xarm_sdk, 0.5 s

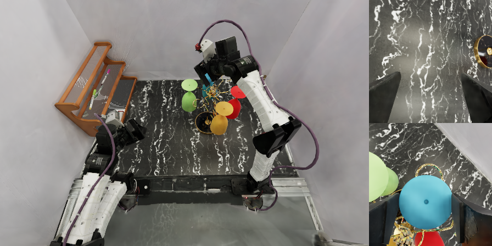R 444 -89 338, 70 42 -58, 64 -73 25, 75. L 222 251 197, 87 -15 -48, 9 -89 45, 88. Camera -126 8 851, 51 2 -86, 0 -100 -3
right.set_servo_cartesian([443.6, -88.9, 337.5, 157.2, -50.6, 59.5])
right.set_gripper_position(721)
left.set_servo_cartesian([222.3, 250.6, 197.1, 136.8, -49.3, 41.3])
left.set_gripper_position(850)

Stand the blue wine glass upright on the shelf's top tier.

right.set_servo_cartesian([454.6, -102.2, 347.3, 156.5, -50.3, 59.7])
right.set_gripper_position(551)
left.set_servo_cartesian([222.4, 250.6, 197.4, 136.7, -49.3, 41.3])
